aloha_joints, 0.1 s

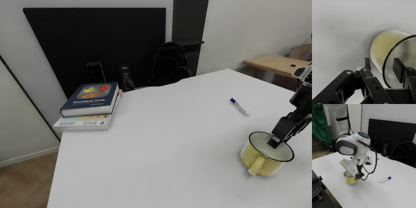R joints 14 12 -5 -157 53 164 -42, 364 41 74, 0 21 -98, 1 98 21, 41. Camera 298 447 377, 75 -33 -58, -42 -91 -2
[0.241, 0.205, -0.094, -2.733, 0.924, 2.855, -0.734, 0.47]

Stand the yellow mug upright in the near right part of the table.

[0.238, 0.208, -0.089, -2.728, 0.942, 2.857, -0.750, 0.02]
